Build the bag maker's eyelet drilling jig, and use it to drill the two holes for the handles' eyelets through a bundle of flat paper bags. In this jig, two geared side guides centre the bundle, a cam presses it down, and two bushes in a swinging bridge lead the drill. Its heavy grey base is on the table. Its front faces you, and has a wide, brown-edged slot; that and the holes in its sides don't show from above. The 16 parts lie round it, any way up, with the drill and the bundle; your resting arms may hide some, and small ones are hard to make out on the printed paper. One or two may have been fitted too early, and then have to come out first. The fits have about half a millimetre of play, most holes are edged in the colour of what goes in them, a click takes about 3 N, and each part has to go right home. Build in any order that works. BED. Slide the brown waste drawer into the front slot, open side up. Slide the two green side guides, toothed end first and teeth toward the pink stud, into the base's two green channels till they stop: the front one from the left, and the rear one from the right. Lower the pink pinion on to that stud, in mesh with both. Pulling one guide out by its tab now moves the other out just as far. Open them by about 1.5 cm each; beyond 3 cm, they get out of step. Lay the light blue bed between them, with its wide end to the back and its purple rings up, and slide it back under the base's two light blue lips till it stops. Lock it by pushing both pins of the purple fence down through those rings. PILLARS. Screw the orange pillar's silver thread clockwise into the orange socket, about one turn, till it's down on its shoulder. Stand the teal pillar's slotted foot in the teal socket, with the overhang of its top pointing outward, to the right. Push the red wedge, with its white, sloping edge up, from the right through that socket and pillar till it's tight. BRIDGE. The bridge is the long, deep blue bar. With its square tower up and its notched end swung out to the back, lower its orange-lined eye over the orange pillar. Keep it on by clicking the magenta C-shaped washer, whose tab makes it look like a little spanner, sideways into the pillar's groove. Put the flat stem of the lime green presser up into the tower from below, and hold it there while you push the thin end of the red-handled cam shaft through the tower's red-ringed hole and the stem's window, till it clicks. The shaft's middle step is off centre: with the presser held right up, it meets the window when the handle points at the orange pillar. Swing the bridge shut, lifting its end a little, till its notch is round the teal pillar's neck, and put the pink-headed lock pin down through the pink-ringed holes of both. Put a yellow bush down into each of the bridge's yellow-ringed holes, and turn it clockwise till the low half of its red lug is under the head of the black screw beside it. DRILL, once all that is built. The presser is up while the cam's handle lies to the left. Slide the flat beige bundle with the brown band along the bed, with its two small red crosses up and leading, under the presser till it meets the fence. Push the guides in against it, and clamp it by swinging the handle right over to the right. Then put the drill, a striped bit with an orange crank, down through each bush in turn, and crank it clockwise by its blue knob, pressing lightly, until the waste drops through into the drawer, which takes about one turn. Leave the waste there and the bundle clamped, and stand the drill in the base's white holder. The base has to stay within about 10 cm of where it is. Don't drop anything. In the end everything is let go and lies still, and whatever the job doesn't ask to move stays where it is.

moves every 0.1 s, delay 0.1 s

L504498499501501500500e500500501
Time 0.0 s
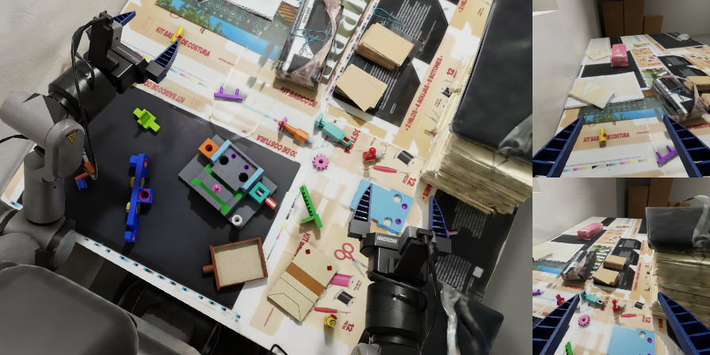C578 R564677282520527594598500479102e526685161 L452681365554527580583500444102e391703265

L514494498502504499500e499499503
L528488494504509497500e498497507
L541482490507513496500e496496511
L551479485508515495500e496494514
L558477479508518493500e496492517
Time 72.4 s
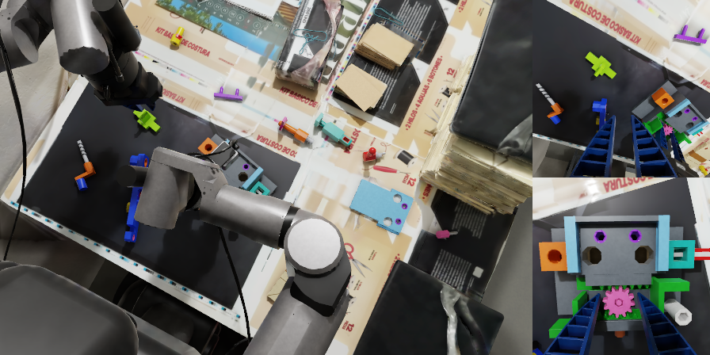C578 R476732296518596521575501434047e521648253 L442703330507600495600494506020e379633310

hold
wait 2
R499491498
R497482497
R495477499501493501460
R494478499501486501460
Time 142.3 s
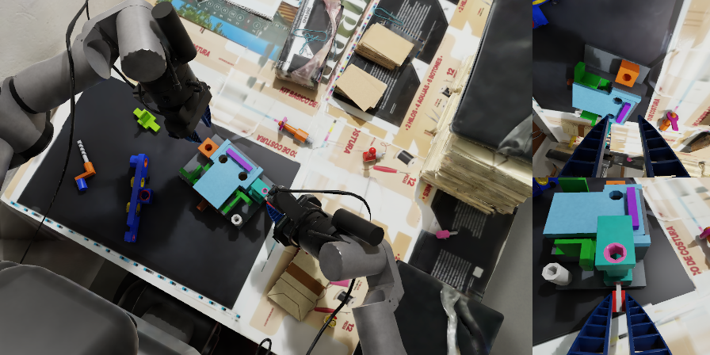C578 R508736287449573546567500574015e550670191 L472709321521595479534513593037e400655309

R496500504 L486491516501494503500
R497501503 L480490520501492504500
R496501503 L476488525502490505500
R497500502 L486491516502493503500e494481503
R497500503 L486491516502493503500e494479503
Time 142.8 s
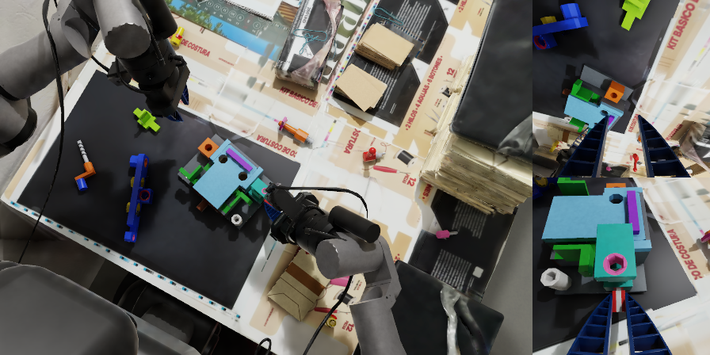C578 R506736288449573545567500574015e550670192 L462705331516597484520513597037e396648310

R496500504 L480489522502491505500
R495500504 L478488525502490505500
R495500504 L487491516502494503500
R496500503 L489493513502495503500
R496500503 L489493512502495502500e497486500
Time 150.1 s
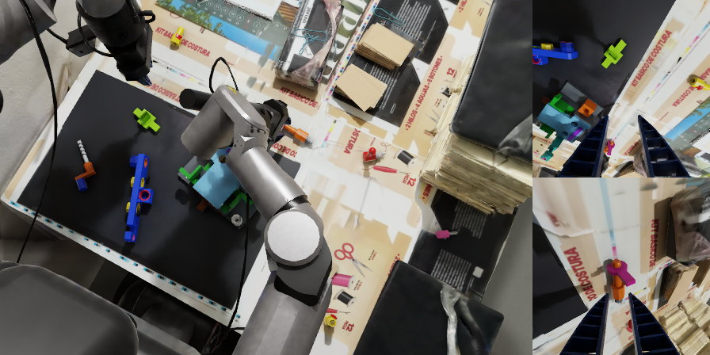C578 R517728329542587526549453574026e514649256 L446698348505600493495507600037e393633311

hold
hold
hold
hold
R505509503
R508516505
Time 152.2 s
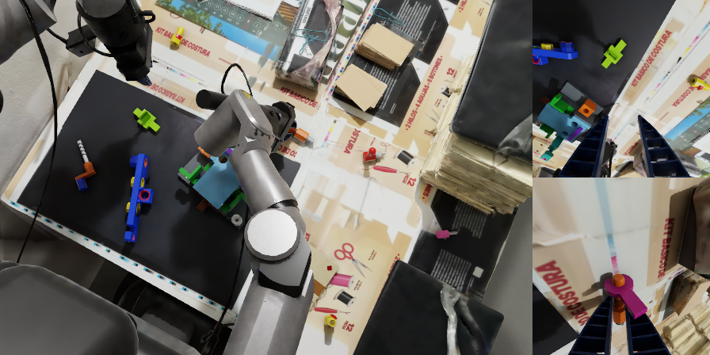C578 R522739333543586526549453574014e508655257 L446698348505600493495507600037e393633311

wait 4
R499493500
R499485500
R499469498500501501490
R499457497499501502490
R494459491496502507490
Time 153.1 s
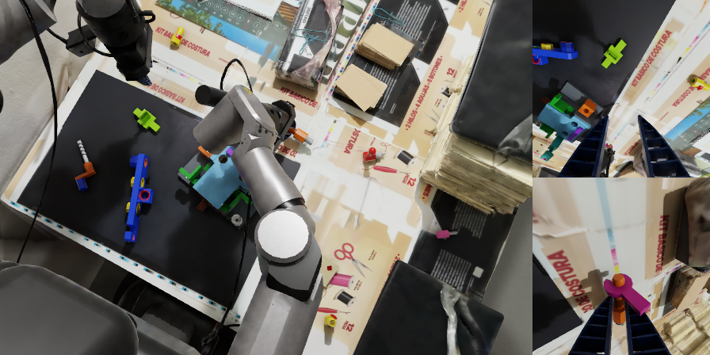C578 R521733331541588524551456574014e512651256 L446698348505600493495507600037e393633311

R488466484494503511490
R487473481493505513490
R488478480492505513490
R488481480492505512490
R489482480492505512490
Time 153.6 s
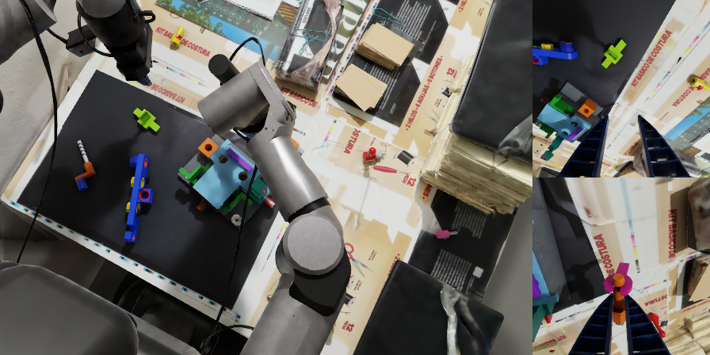C578 R514720320522597509563479575014e519643255 L446698348505600493495507600037e393633311

R488483479491505512490
R489483479491505512490
R487487491502506509490
R486491502514508505490
R483495504518506504490
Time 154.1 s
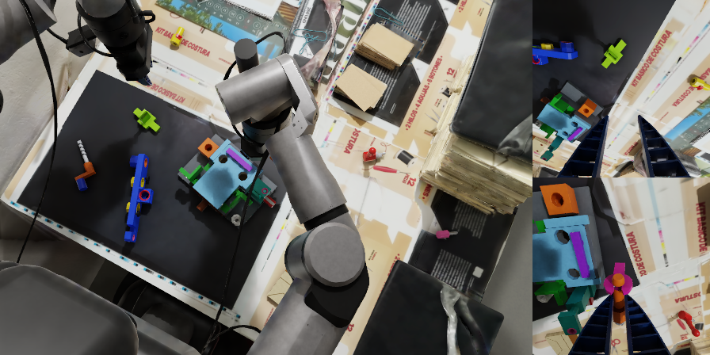C578 R507714313503600502574497568014e525642252 L446698348505600493495507600037e393633311

R483496502517505504490e531501478
R483495503517506505490e526502479
R486496502517506504490
R484497502517506506490
R482496502517506507490
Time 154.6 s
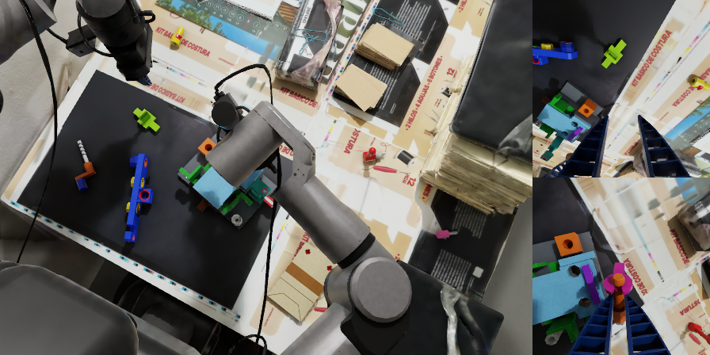C578 R498712315496594533582484554014e539645242 L446698348505600493495507600037e393633311

R483496502517506507490
R482495502517505507490
R482496501516505508490
R481496501516505509490
R482497501516505509490
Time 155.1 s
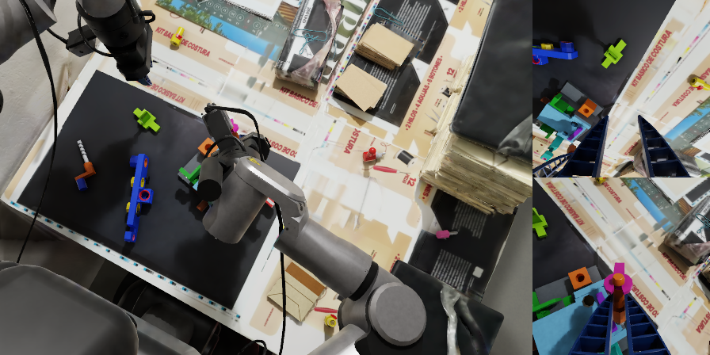C578 R489709318490578561590481539014e544653232 L446698348505600493495507600037e393633311

R482497501516504509490
R481499500515504510490
R480500500515504511490
R479501500515503511490
R480502499514503511490
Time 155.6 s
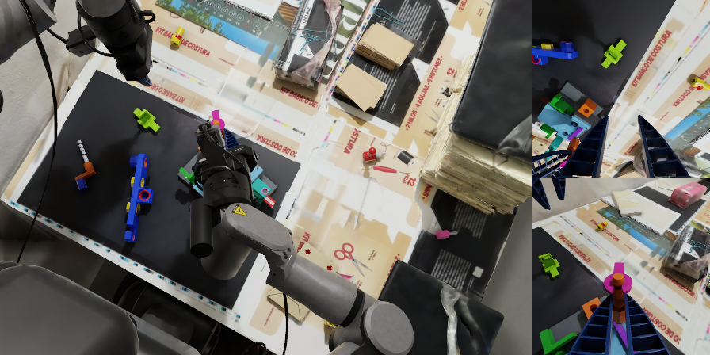C578 R480706320485553583596487526014e543668222 L446698348505600493495507600037e393633311

R480504499514503511490
R480507500515502512490
R487516499509501508490
R495521498502501504490
R498515500501501502490
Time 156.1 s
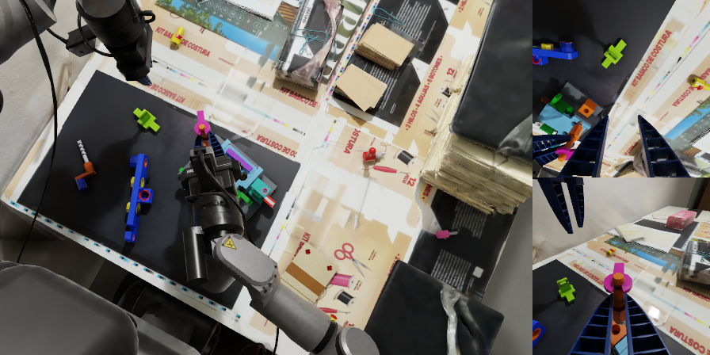C578 R472709321480530593598498521014e535685209 L446698348505600493495507600037e393633311

R498510500502501501490
R499508500
R498507500501500501490
R498506501
R499507501501501501490
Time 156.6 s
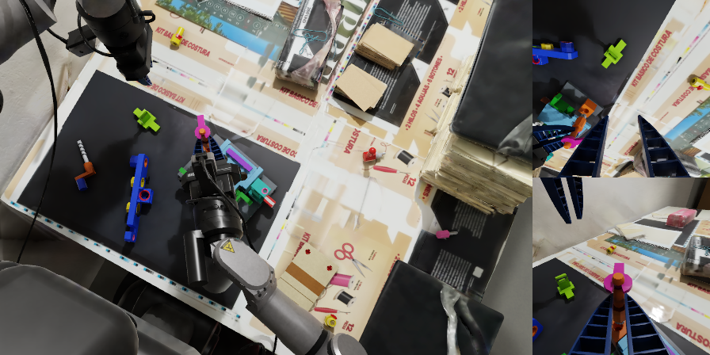C578 R471714321480528594598500520014e531689206 L446698348505600493495507600037e393633311

R499506502502501501490
R499503501
hold
R501497502
R501497502
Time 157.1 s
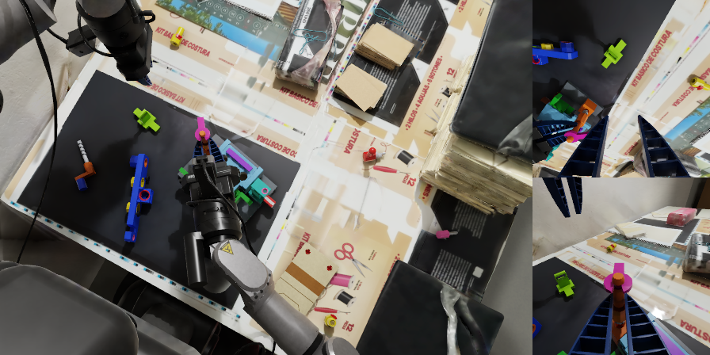C578 R471717321481527594598501520014e529691204 L446698348505600493495507600037e393633311

R500497501
R500498501
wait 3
R500501499501500501490 L505500496500507500491
R500504498 L509501492500515499491
R500508497 L511502490500518499494
R500507498 L511502490500519499500
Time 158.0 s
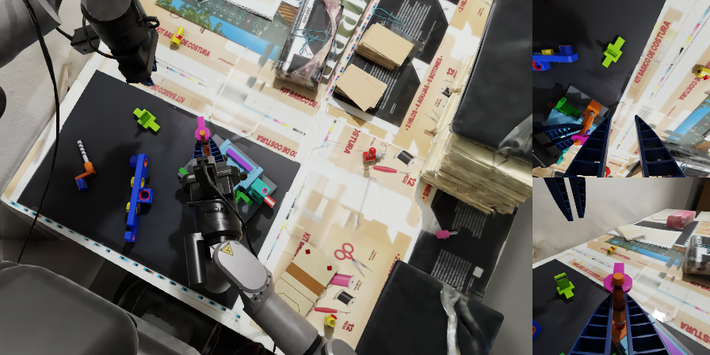C578 R471717321481525595598501520014e529691203 L448698346505600493509507599030e394633311

R499506499 L512502490500519499500
R499506499 L511501490500519499500
R500506499 L511501490500518499500e508494499
R500507499 L511501491500518499500e508493499
R500507498 L510502492500519499500
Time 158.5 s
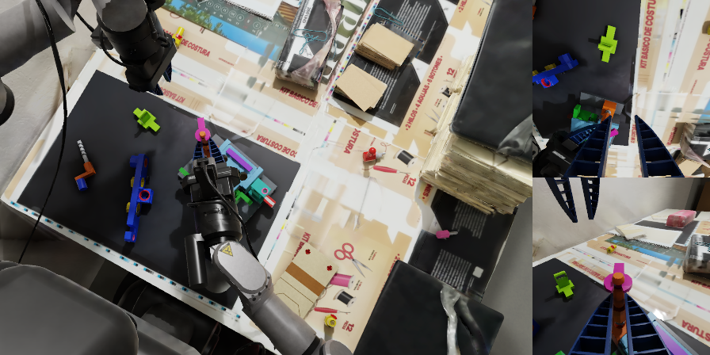C578 R471718321481524595598501520014e528692203 L454699341505599491542507591029e398633311

R500507498 L511502491500519499500
R500506498 L511502490500518499500
R501506498 L511502491500518499500
R500507497 L511502491500519499500
R500507497 L511501491500519498500
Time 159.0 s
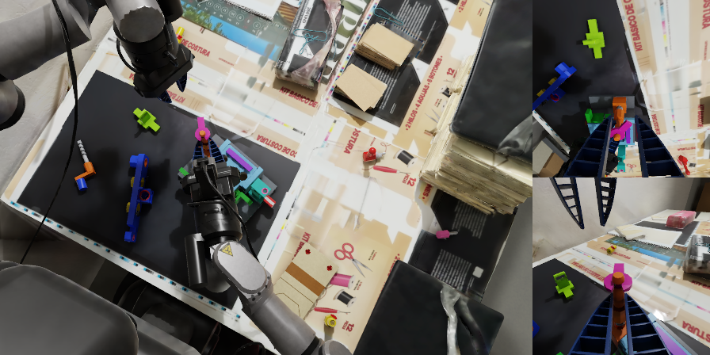C578 R471718321481524595598501520014e527692203 L459700336503599489570505571029e402633310

R500506497 L511501491500518498500
R500506498 L511501490500518498500e509495498
R500506498 L511502490499519499500e510494498
R500506498 L510503491500519499500
R500506498 L510504491500518498500
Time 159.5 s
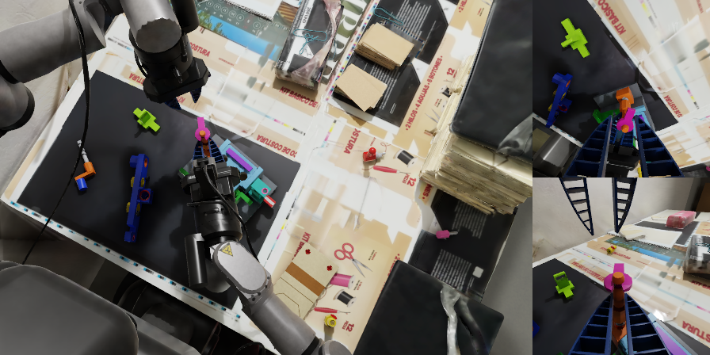C578 R471718321481524595598501520014e527692203 L465701332503599487590503543029e407632309

R500506498 L510505491500518498500
R500506498 L507503494500510499500
R500506498 L504506496500505500500
R500506498 L502508498500504500500
R500506498 L502509497499504500500
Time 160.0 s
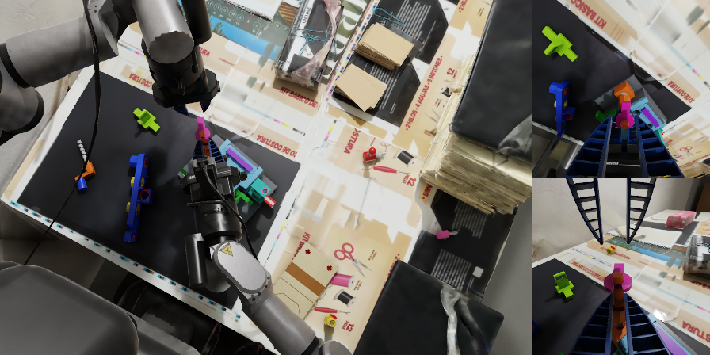C578 R471718321481524595598501520014e527692203 L469703328502599487597501522029e410633309

R500506498 L501508498499503500500
R500506498 L501508497500503500500e500498500
R500506498 L501508497500503500500e500497500
R500506498 L500506499500503500500
R500506498 L500505500
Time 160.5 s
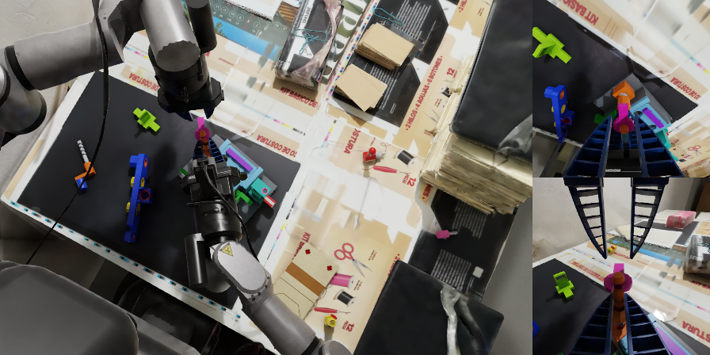C578 R471718321481524595598501520014e527692203 L470707327502599486599500516029e411634308

R500506498 L500503499
R500506498
R500506498
R500506498
R500506498
R500506498
R500506498
R500506498
R500506498
R500506498
R500506498
R500506498
R500506498
R501504497
R501502497
R501502497
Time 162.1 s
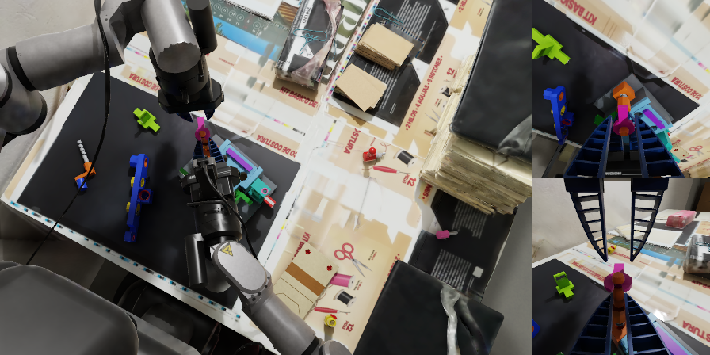C578 R471718321480524595598501520014e527692203 L470708327502599486599500515029e411634308

R501502497
hold
R500501498
R500502499
R500503499
R500503499
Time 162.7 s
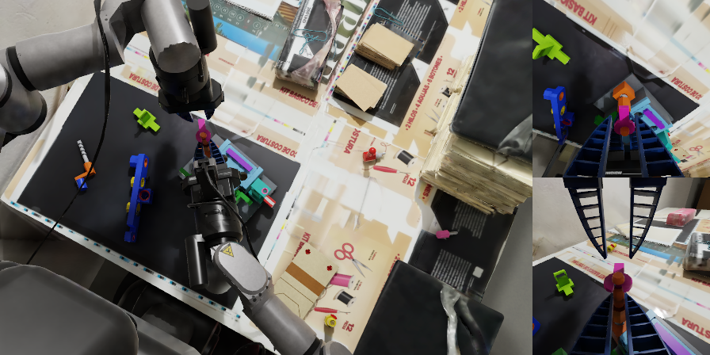C578 R471719320481525595598501520014e528692202 L470708327502599486599500515029e411634308

R499503500
R500503500
R500501499
hold
hold
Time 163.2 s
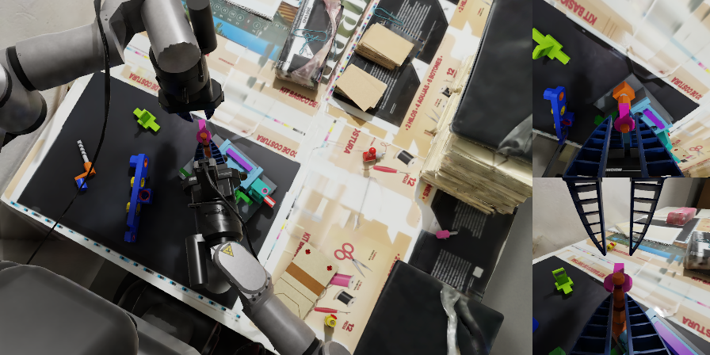C578 R471720320481525595598501520014e527692202 L470708327502599486599500515029e411634308

L501505501
L501509501
L501510499500501500500
L501508498
L501507498
L501508498
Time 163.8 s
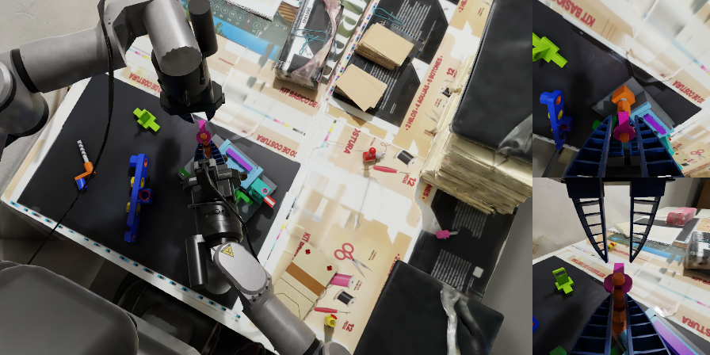C578 R471720320481525595598501520014e527692202 L470711327502599486599500516029e411636308

L501505498
L501505498
L501505498
L500504498500501500471
L501502498500501500471
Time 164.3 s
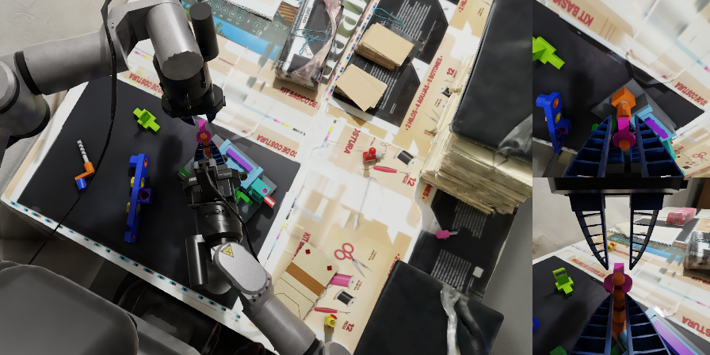C578 R471720320481525595598501520014e527692202 L470714327502599486599500515023e411637308

L501500499500500500484
L500500500500500500488
L500500500500500500488
L500500500500500500488
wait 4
L500500503
L500501506
L499501507
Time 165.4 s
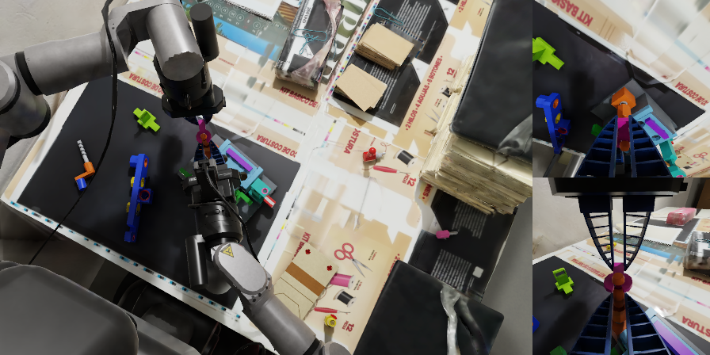C578 R471720320481525595598501520014e527692202 L470714327502599486599500515013e412637308

L499500507
L499500508
L499500508
L499500506
L500500506
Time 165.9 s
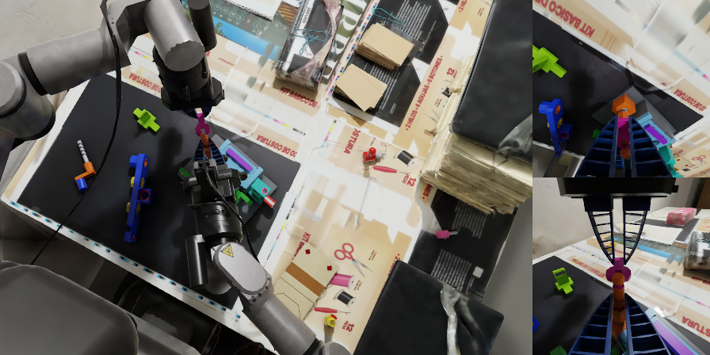C578 R471720320481525595598501520014e527692202 L469715331502599486599500515013e414638308

L500500507
L500500507
L500499504
hold
hold
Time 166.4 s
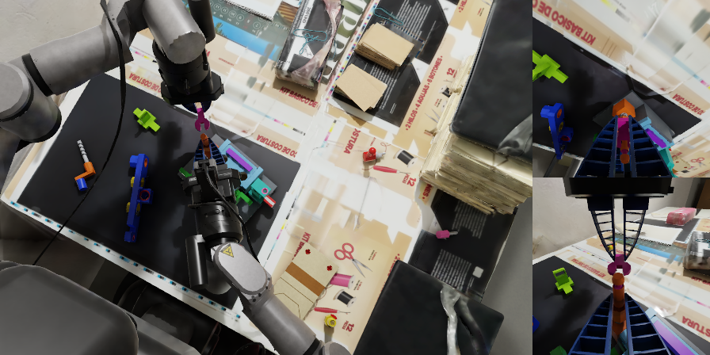C578 R471720320481525595598501520014e527692202 L469715334502599486599500515013e415639307

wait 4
R500500500501500500514 L496503504501493500490
R500500500501500500506 L492507508501486501490
R502499491 L488510507501483502490
R505496483 L489510502501481502490
R509486478498500501500 L490509500501483501490
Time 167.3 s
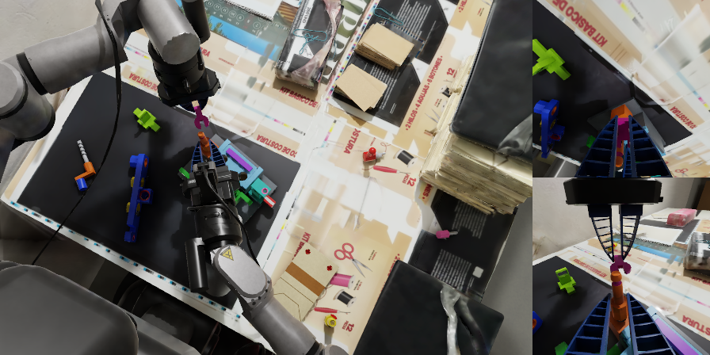C578 R471719318480524595598501520020e528692200 L467717336503599488594501535013e412639308

R511478478497500502500 L491508500501486501490
R509472482498499502500 L492507499501488501490
R510470486497499503500 L493507499501488501490
R512465490496499504500 L492507499501488501490
R513461492496499504500 L492507499501488501490
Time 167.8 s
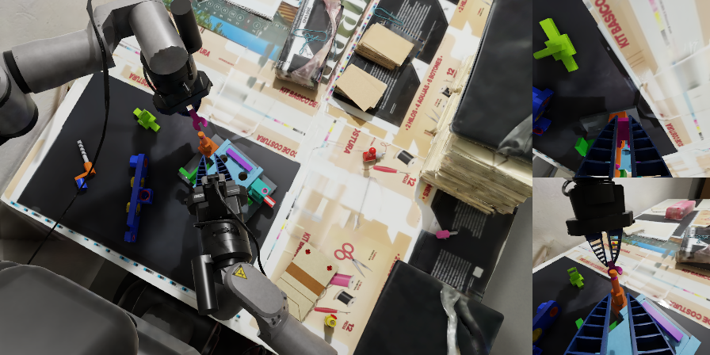C578 R475709308478531593598509520020e539684196 L463721335504600491582502557013e406639310

R517464489494499505500 L492507499500486501490
R521469486491500507500 L492508499500485501490
R520475489493500505500 L493507499501488501490
R522481487492500506500 L492508499501487500490
R526487482487500509500 L491509498501483500490
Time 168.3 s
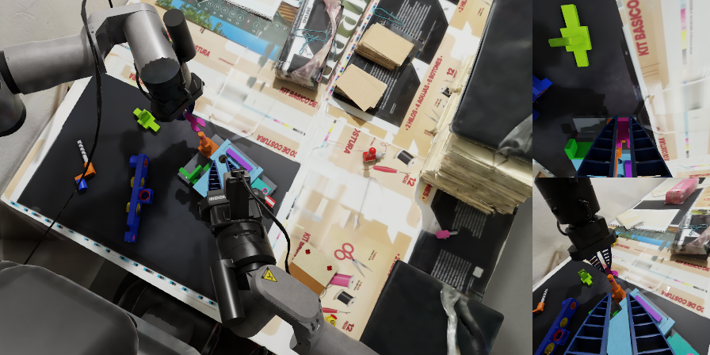C578 R483697300472542586595525519020e552664195 L460724334505600493566502575013e401640311

R532489481486501508500e521431481 L488511498501481501490
R532491482487502507500 L489510498501481501490
R532495481486503507500 L489511498501481500490e485508500
R532497481485503507500 L489511498500482500490e485508500
R533498481485503507500 L490512497500482499490
